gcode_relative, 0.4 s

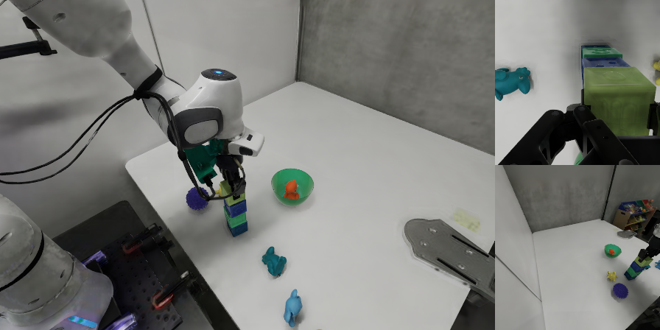R 439 -10 199, -1 1 -100, 24 97 1, 48. Camera 180 -409 733, 46 57 -68, 75 -66 -5

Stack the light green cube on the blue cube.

G91 G1 X0.1 Y0.4 Z-2.2 A-0.2 B0.1 C0.1 S82.5
